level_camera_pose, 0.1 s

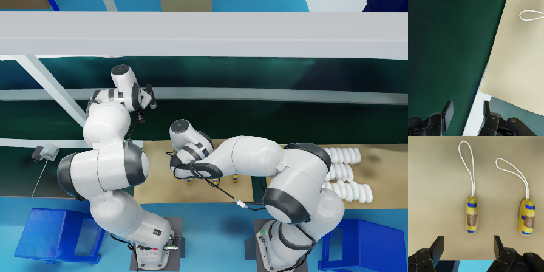R -100 1101 395, 1 100 -8, 100 -1 1, 71. L -333 1037 638, 1 100 0, 29 0 -96, 46. Camera 1248, -2 89 45, 100 2 0
R475775349501600492600499501071 L417759409501600500529500404046

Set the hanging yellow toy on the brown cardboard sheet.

R475776348500600491600500501072 L417759409501600500529500404045
